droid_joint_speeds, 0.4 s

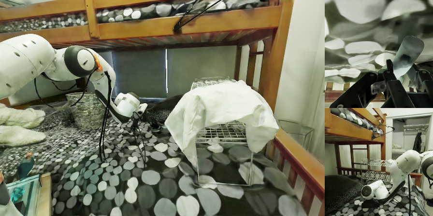R joints 40 60 -10 -76 -68 142 116, 729 338 78, 68 -34 -65, 44 90 -2, 24. Camera 226 -500 514, 50 81 -29, 84 -54 -4

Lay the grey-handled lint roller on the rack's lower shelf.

[0.00, 0.00, 0.00, 0.01, 0.00, 0.00, 0.00, 1.00]
